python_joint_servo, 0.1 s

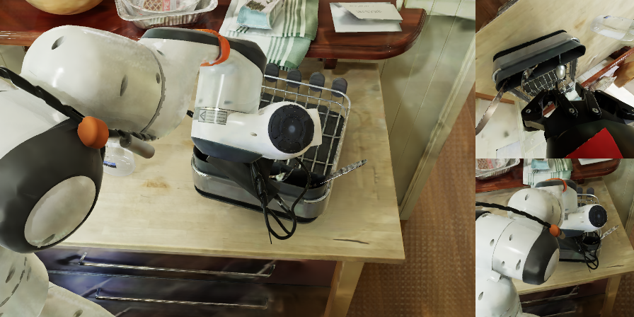R joints -1 -6 -15 -144 66 149 -61, 527 -90 242, 52 37 -77, 6 88 46, 48. Camera -130 -340 1050, 57 25 -78, 40 -92 0
arm.servo_j([-0.020, -0.102, -0.270, -2.511, 1.155, 2.601, -1.066])
arm.gripper.move(0.048)

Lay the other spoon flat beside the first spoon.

arm.servo_j([0.011, 0.040, -0.249, -2.442, 1.304, 2.641, -1.187])
